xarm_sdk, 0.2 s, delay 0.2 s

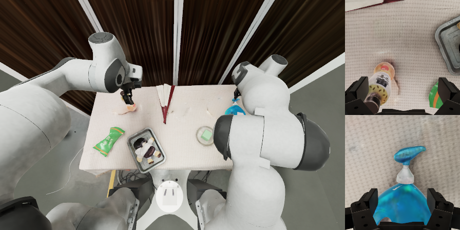R 618 -471 125, 0 0 -100, -13 -99 0, 60. L 532 195 273, 0 0 -100, -100 -6 0, 85. Camera 182 -19 861, 38 0 -92, 2 -100 1
right.set_servo_cartesian([618.0, -471.2, 124.6, 179.9, -0.1, -7.2])
right.set_gripper_position(600)
left.set_servo_cartesian([532.1, 195.5, 272.5, 179.8, 0.0, -86.6])
left.set_gripper_position(848)

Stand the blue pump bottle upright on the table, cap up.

right.set_servo_cartesian([615.3, -473.9, 85.5, 180.0, -0.1, -7.2])
right.set_gripper_position(603)
left.set_servo_cartesian([532.1, 195.9, 273.0, 179.9, 0.1, -86.6])
left.set_gripper_position(849)
